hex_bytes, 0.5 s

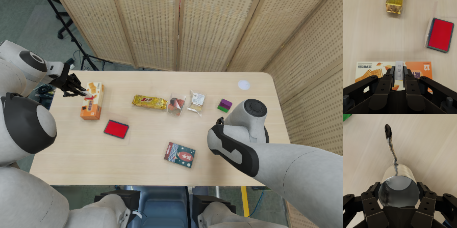R 260 769 201, 0 100 -1, 46 -1 -89, 61. L -454 730 421, 43 90 -1, -2 0 -100, 13. Camera 887, 1 93 38, 100 -1 0

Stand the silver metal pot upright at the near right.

9B6B32847800800800BE7A72A9E861800800800FFF
